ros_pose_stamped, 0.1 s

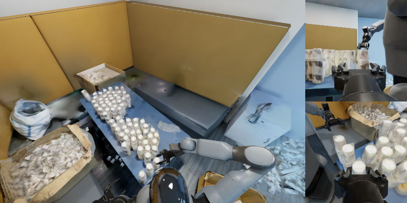R 284 21 146, -8 66 -74, 99 14 1, 44. L 138 256 128, 61 -79 10, -79 -61 0, 82. Camera -43 57 1143, 68 -1 -73, 0 -100 0
right_pose: {position: {x: 0.2841, y: 0.0208, z: 0.1459}, orientation: {x: -0.612, y: -0.705, z: -0.240, w: 0.267}}
right_gripper: {position: 0.0435}
left_pose: {position: {x: 0.1375, y: 0.2557, z: 0.1276}, orientation: {x: 0.604, y: -0.295, z: 0.665, w: 0.326}}
left_gripper: {position: 0.0823}

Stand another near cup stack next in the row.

right_pose: {position: {x: 0.2825, y: 0.0199, z: 0.1440}, orientation: {x: -0.613, y: -0.705, z: -0.237, w: 0.267}}
right_gripper: {position: 0.0257}
left_pose: {position: {x: 0.1375, y: 0.2555, z: 0.1277}, orientation: {x: 0.604, y: -0.296, z: 0.664, w: 0.326}}
